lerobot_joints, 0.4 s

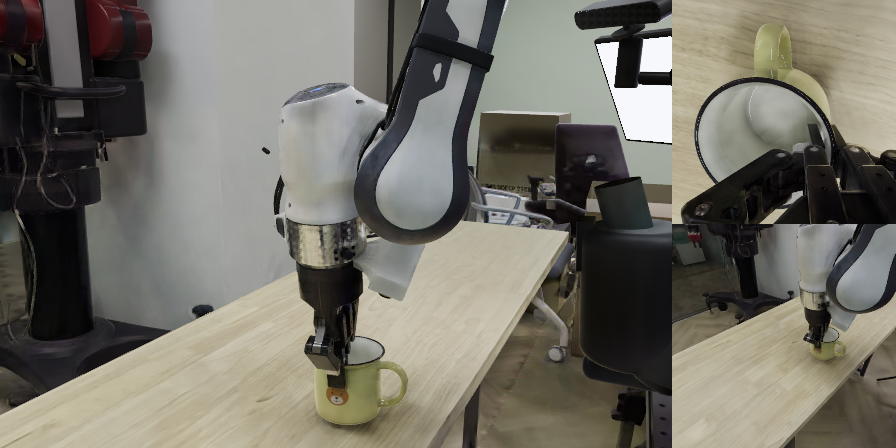R joints 4 30 -5 -133 -25 163 14, 502 -19 72, 1 -16 -99, -16 97 -16, 10. Camera 213 540 410, 45 -86 -23, -89 -46 0
{"j1.pos": 3.6, "j2.pos": 30.0, "j3.pos": -5.1, "j4.pos": -133.2, "j5.pos": -25.4, "j6.pos": 163.0, "j7.pos": 14.2, "grip.pos": 11}

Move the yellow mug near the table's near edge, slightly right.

{"j1.pos": 5.4, "j2.pos": 31.3, "j3.pos": -6.7, "j4.pos": -131.9, "j5.pos": -26.8, "j6.pos": 163.8, "j7.pos": 16.6, "grip.pos": 50}
